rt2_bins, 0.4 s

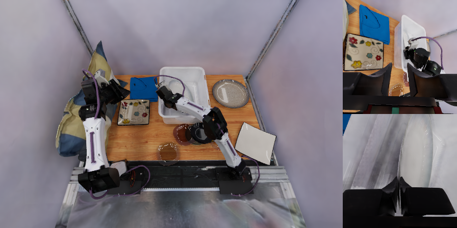R 461 43 86, 75 0 -66, 33 -87 37, 6. L 332 280 332, 85 -32 -41, 0 -79 61, 35. Camera -168 54 963, 51 -1 -86, 0 -100 1

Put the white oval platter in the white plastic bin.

0 130 125 117 128 127 129 190 128 128 128 128 128 128 155
